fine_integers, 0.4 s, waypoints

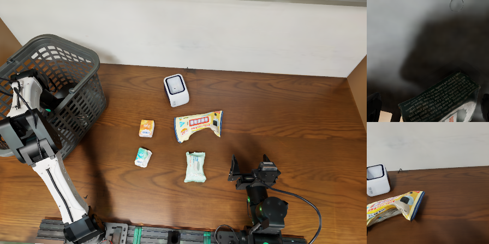R 241 -229 185, 99 11 -8, 10 -99 -8, 98. L 398 434 65, -1 -28 -96, 100 3 -2, 80. Camera 1 -30 847, 48 2 -88, 7 -100 1
24102,-22923,18491,-22135,-321,-20439,9820,39820,43362,6451,20398,21143,-3159,8006

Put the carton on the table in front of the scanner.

24103,-22937,18511,-22132,-313,-20450,9820,40252,42485,5726,20495,21022,-3057,7979
